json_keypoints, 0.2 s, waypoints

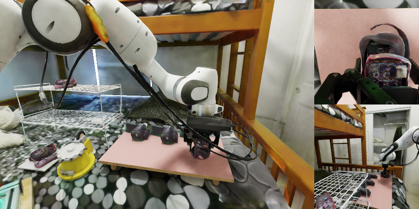R 699 -119 121, -2 0 -100, -62 78 1, 71. Camera 217 -471 509, 57 77 -30, 80 -60 -2
{"arm": {"points": [701.9, -118.2, 241.3, 727.6, -154.4, 120.8, 670.6, -83.1, 121.8]}}

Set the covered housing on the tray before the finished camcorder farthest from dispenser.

{"arm": {"points": [709.0, -120.1, 216.2, 725.0, -139.9, 96.2, 692.8, -100.4, 96.3]}}
